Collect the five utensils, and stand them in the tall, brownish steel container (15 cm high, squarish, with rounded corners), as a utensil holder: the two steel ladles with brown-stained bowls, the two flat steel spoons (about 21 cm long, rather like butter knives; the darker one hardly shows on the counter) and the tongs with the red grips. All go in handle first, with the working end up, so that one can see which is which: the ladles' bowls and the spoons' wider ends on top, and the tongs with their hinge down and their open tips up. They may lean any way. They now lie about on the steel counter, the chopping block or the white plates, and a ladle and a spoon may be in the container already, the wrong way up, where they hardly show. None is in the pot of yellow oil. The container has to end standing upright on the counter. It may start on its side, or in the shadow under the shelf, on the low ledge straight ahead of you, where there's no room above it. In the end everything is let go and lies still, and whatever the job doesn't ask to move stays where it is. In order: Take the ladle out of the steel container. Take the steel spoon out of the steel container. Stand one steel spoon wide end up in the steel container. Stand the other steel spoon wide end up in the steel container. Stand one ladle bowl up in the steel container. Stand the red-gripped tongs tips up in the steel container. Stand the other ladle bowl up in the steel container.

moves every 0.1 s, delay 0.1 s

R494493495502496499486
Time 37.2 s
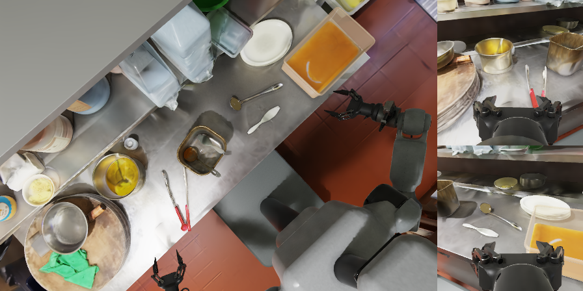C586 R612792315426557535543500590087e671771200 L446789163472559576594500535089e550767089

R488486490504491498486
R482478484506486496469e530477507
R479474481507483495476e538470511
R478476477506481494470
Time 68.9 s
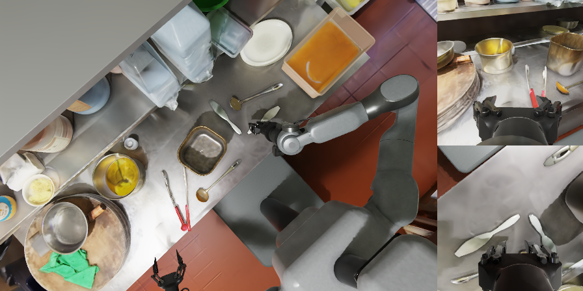C586 R539818297472591532404475486040e642717301 L446789163472559576594500535089e550767089

R516502515487515501500
R518502516487515501505
R517502515487514501505
R518502516487515501505
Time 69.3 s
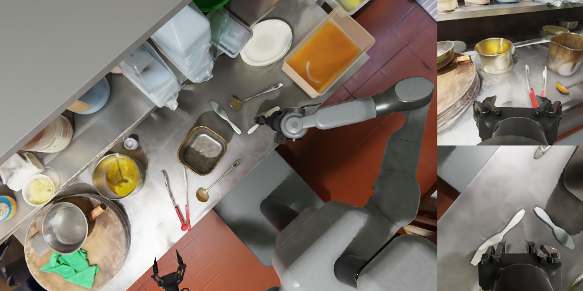C586 R546819301476595518404474511044e650716299 L446789163472559576594500535089e550767089

R517502516486515501500
R517502516486515500500
R517502517487515500500
R517503515487514501500
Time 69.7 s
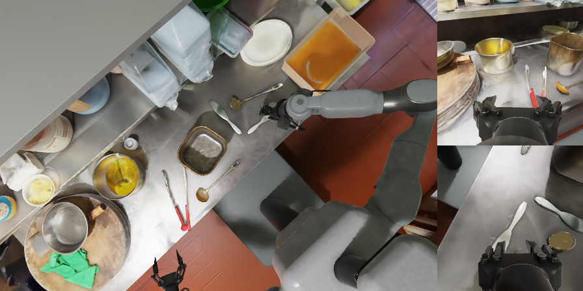C586 R552819305477597500410478538046e657715296 L446789163472559576594500535089e550767089

R518503515487515501500
R519503515487515500506
R518503515487514500506
R512503511492509500500
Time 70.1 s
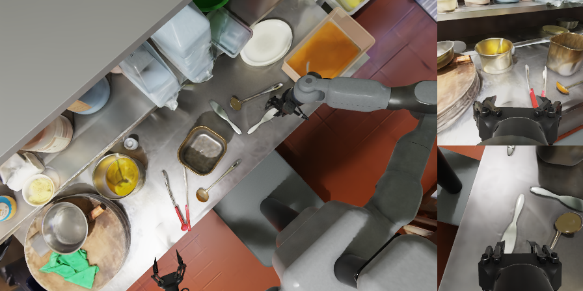C586 R558820309475596487418486556051e660714295 L446789163472559576594500535089e550767089

R511502510493508500500
R510501506491509501500
R512502510492509500500
R508502507496505499500
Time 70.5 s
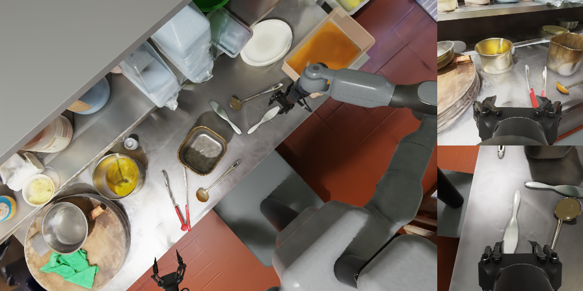C586 R562821311472594480426492566052e662714294 L446789163472559576594500535089e550767089

R505502505497504500500
R505501503495505501500
R507502505495505500500
R507501506496504500500
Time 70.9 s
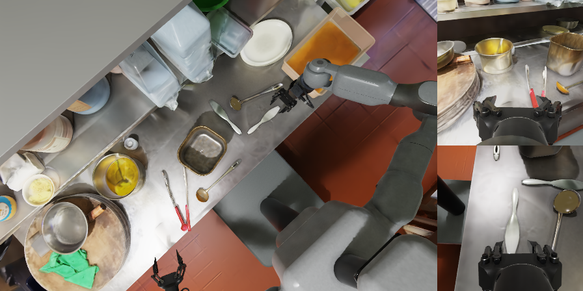C586 R564821313471593476430496571052e662714293 L446789163472559576594500535089e550767089

R505501504496504500500
R506501504496505500500
R505501504497504500500
R503501503
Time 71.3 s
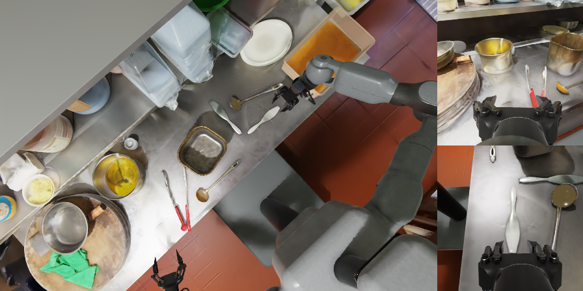C586 R566822314469591473434499575052e663714293 L446789163472559576594500535089e550767089

hold
hold
hold
R500502499500500500493
R500504498500500500493
